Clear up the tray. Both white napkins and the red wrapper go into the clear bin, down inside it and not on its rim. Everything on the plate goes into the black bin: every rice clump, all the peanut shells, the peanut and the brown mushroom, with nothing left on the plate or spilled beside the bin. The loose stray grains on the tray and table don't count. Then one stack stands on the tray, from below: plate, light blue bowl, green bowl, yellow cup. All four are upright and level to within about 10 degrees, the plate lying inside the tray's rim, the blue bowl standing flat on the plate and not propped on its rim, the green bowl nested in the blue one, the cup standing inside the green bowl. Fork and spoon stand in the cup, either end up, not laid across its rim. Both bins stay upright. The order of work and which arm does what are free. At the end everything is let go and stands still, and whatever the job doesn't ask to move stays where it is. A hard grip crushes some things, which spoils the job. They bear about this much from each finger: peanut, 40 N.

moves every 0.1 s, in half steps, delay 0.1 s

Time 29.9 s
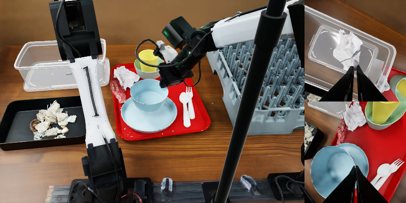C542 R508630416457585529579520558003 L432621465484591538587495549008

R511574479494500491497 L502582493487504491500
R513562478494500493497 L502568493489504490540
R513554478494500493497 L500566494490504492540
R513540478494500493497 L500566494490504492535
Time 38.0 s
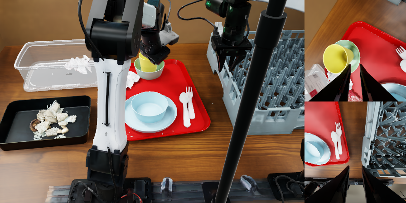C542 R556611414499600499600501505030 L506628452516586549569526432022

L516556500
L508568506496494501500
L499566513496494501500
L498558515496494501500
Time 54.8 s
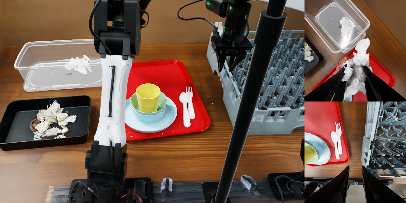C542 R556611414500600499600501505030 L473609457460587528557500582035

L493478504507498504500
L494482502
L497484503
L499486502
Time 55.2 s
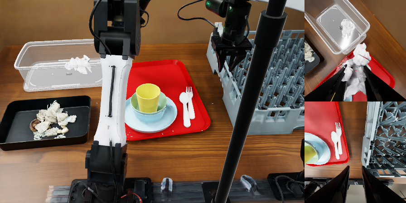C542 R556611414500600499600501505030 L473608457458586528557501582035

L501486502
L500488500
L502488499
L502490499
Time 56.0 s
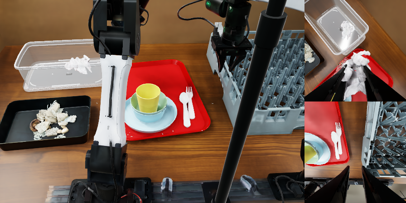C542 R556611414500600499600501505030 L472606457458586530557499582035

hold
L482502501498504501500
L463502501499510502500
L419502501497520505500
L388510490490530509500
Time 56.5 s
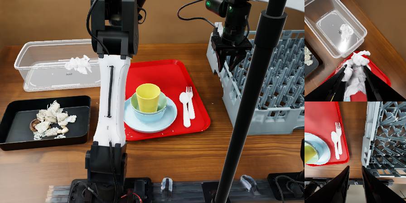C542 R556611414500600499600501505030 L467604460457583536558495581035

L368520487484540510500
L366528488480548511500
L375534490480552511500
L382536492480556511500
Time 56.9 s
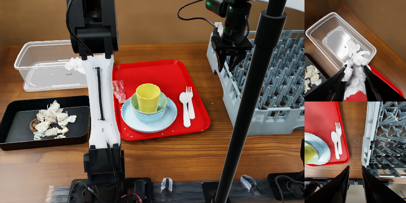C542 R556611414500600499600501505030 L440602460457580542568498573035

L385536495480558511500
L385534497482558509500
L387536503484558508500
L388538515487558507500
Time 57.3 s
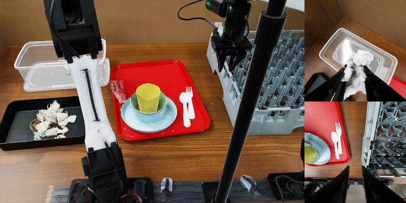C542 R556611414500600499600501505030 L416600458459578547581507559035

L415566522484552502500
L440592524481546497500
L481622522479536489500
L507636517477528485500
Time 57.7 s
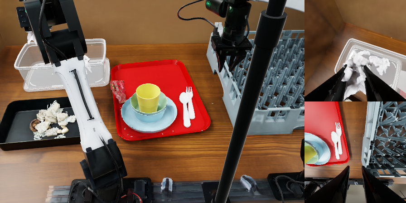C542 R556611414500600499600501505030 L399604459464578550589513544035

L520646513481520484500
L519656509484514486500
L522656498481510484500
L523648492479508483500
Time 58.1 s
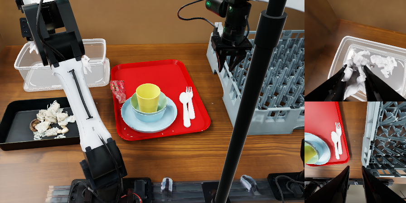C542 R556611414500600499600501505030 L399614461467580551591513539035

L521618492481508484500
L521594494486506485500
L519580495488506487538
L519578495488506487538
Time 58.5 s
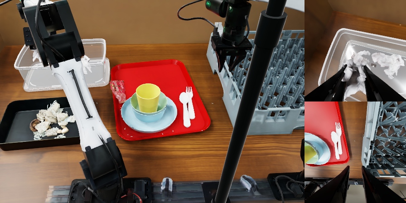C542 R556611414500600499600501505030 L400620461468582548591513538043

L521580494488506487521
L521580494488506487500
L519570495489506489500
L514546496492504492500
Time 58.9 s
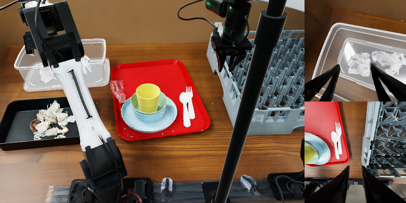C542 R556611414500600499600501505030 L401627460472584546592511537071

L506514500
L502498501
L502494499
L500494500
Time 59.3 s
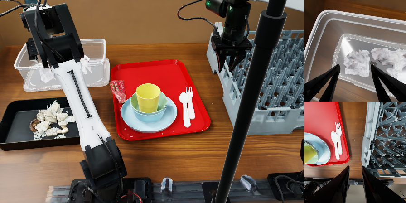C542 R556611414500600499600501505030 L402631460475586545593509536071

L500494500
L498494501
L497492503
L499492502
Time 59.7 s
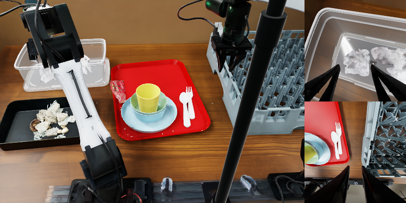C542 R556611414500600499600501505030 L402631460475586544593509535071

L499492502
L497492503
L497492503
L497494503
L499496502
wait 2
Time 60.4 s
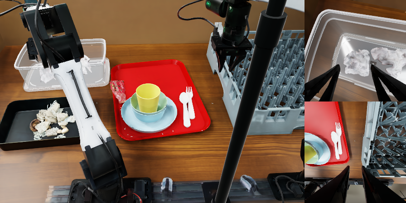C542 R556611414500600499600501505030 L402631460475586544593509535071

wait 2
R484506500 L494458508510500506500
R468510502 L490418515517500510500
R433522503499504498500 L493404512517500510500
R400528506500506500500 L497394505517500510500
R391540504502508499500 L517382487515502509500
R400548506502512501500 L533372475512502507500
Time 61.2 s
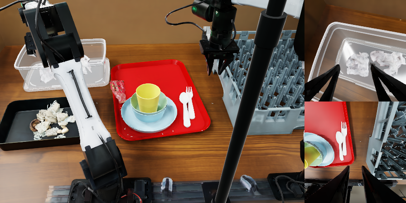C542 R544616415501600497600499506030 L402623461473583548593510536071

R423560508502512501500 L569390465510504506500
R442568507502512501500 L607426457505508505500
R457574503502510499500 L637470454501510502500
R467582494499506498500 L645494453498508501500
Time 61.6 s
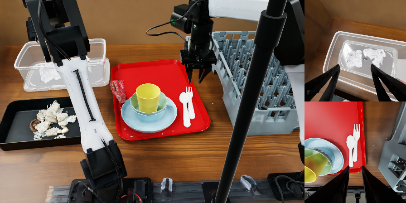C542 R533626417498600500600502502030 L416609456473581553594511531071

R480576487495504495500 L641500448496504499496
R488564487494504493500 L637496445498502501500
R493538489497502495500 L633492446501502502495
R495522489 L632492444501500502500
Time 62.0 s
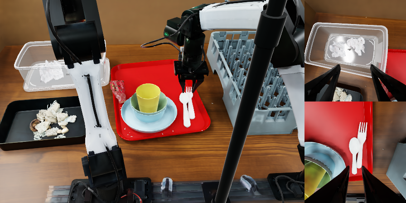C542 R530635417499600499600501500030 L441610449478583552597511523068

R497516488 L628498445501500502500
R499516490 L624504446501498502500
R499516490 L603528452501496502500
R499514490 L584550457501494502500
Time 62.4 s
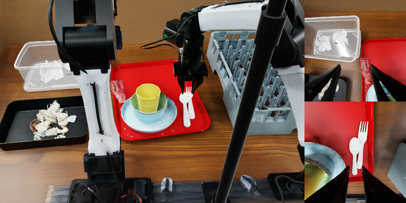C542 R530635417500600499600500500030 L462611444481583552598512517067

R498510492 L550576462499492502500
R499506496 L530588465499492502500
R500506500 L503586472499492502500
R502504499 L488586476497494503500
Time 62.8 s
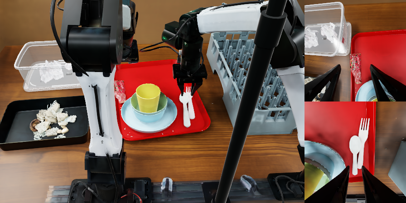C542 R530636416501600499600499500030 L473623441481582554598511517067

L480576478495494503500
L481570476490496503500
L482550478492496502500
L485534481494496502500
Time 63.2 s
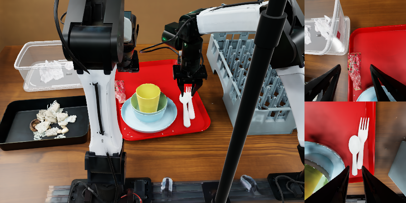C542 R530637416501600498600499500030 L472630440481582554598511518067

L489526480494498502500
L491526480494498502500
L491526480492498502500
L491526480492498502500
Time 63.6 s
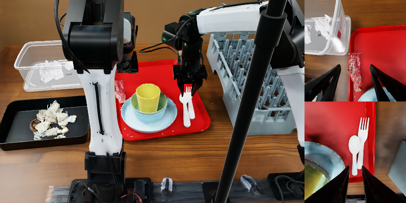C542 R530637416501600498600499500030 L471631440481582554598511518067

L492520484494498502500
L495514489
L497506495
hold
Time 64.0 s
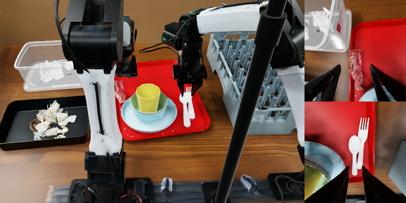C542 R530637416501600498600499500030 L471633438480583552598512518067

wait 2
R500510500 L497512503496498501500
R499520498 L493524506492498500500
R501536496 L490540509487498497500
R500546494 L490540517484498496500
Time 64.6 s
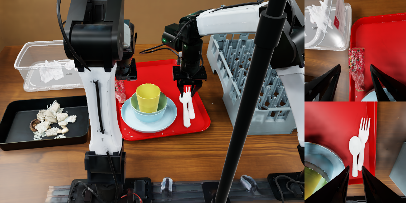C542 R530639416500600499600500500030 L469639437479586546597514519067

R502548493 L495534522491500496500
R502548493 L502530524
R503536495 L508524521505502495500
R501528496 L507522517505502495500
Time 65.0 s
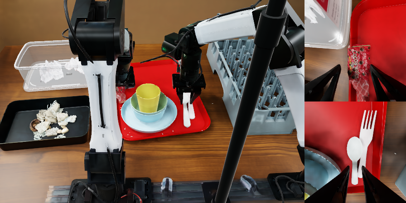C542 R530647415501600499600499500030 L468647439478588542597515519067

R502520493 L508518506
R504518493497500497500 L508514498
R504512493 L507510496
R504510493 L507510496
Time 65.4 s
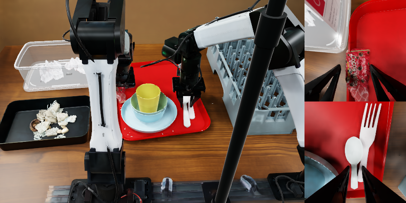C542 R530649415501600499600499500030 L468648440479587544597514520067

R504510493 L507512496497502495483
R504510493 L507512496497502497483
R504510493495500497470 L505512495497500497481
R504510493495500497470 L501510496498500499488
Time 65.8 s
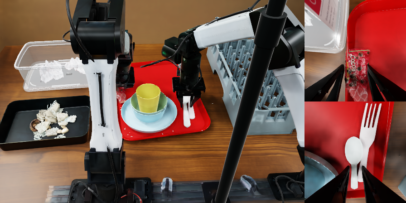C542 R531649415502600499600498500017 L469648440481588544597512519047

R500510494496500499484 L500510494498500499490
R498510494496500501484 L498512494496500501492
R500510494496500501484 L499486504504500501493
R500510494 L500460515511498501493
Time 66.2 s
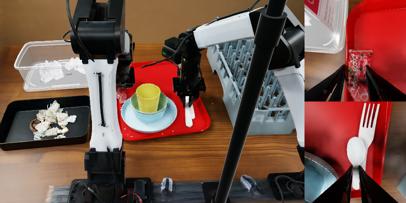C542 R531649415502600499600498500017 L469648440481588544598512519044

R500510494 L499442521516498500490
R500510494 L499422529521498501490
R501510496 L500414523516500500490
R500508494 L500410516513500501490
R500508494 L506394509504498501490
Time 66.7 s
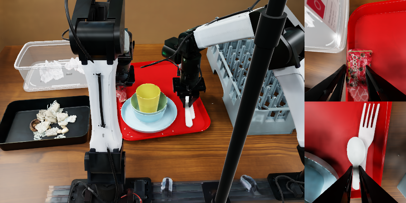C542 R531649415502600499600498500017 L469646439481588544598512519043

R501508496 L510372508502498501490
R501510496 L516346512511498501490
R501508496 L519332516519498501490
R500508494 L519330518523498500490
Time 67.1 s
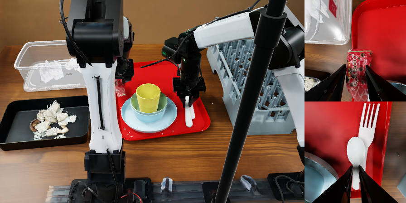C542 R531649415502600499600498500017 L470633434481592533598514517043

R501508496 L513334519523498500490
R501510496 L491352537523498500490
R501508496 L473366555523498500490
R500508494 L469392556521498501490
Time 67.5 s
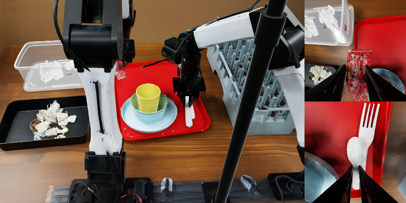C542 R531649415502600499600498500017 L470615437481591537597513518043

R501508496 L467422548515500500490
R501508496 L483456529506502500490
R501508496 L497468519506504500490
R500510494 L504466514508504500490
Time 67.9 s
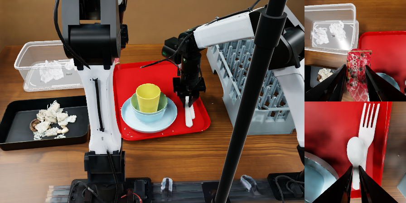C542 R531649415502600499600498500017 L465610441480590539597514519042

R500508494 L504462514510502499490
R501508496 L504462514510502499490
R501508496 L504462514510502499490
R501508496 L503468510508502498490
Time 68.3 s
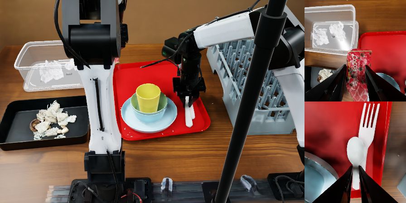C542 R531649415502600499600498500017 L465609442480589540597513519042

R501508496 L503478503
R501508496 L502486501
R500508494 L500488500
R501508496 L500488500
